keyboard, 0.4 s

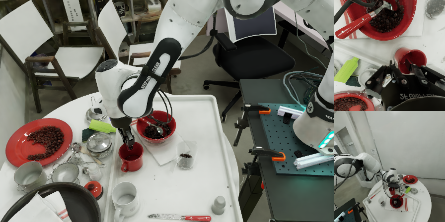R -147 794 601, 8 99 -12, 49 -14 -86, 36. Camera 875, 0 71 70, 100 0 0

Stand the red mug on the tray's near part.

-
